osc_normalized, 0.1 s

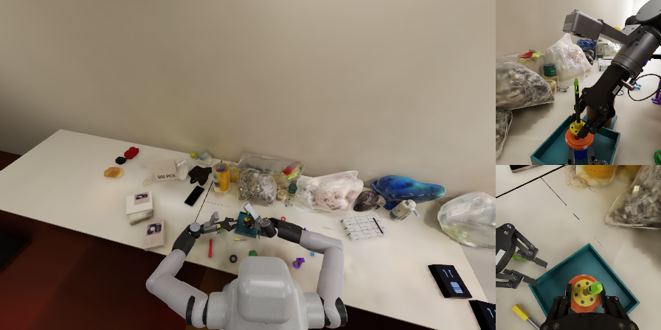R 491 50 94, 51 42 -75, 64 -77 0, 37. L 467 127 102, 30 -92 -25, -95 -31 0, 20. Camera -42 72 1269, 65 -1 -76, 0 -100 2

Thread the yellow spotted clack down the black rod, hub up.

[0.001, -0.001, -0.007, 0.000, 0.000, 0.000, 0.08, 0.000, 0.000, 0.000, 0.000, 0.000, 0.000, 0.42]
